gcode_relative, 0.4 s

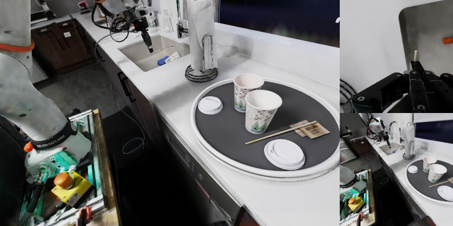R 489 397 97, 11 -17 -98, 9 98 -16, 3. Camera 253 -518 447, 21 72 -67, 90 -41 -15

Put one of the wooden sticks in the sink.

G91 G1 X35.4 Y28.5 Z-78.4 A-0.4 B0.3 C1.4 S0.1
